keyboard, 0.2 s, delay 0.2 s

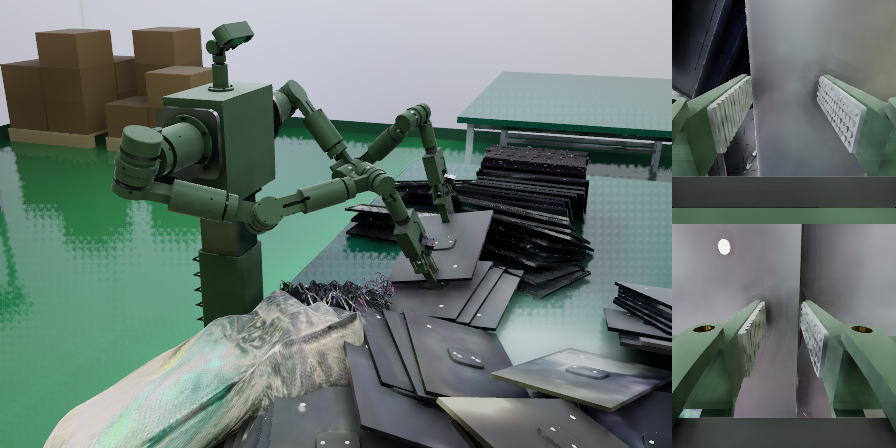R 268 789 1754, 43 85 32, -26 45 -86, 29. L 357 729 2077, 28 96 -3, -37 8 -92, 54. Camera 871, 0 34 94, 100 0 0

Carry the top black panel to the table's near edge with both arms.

R> a10 r11 w5 q1 x2 L> a14 r11 w5 q1 x2
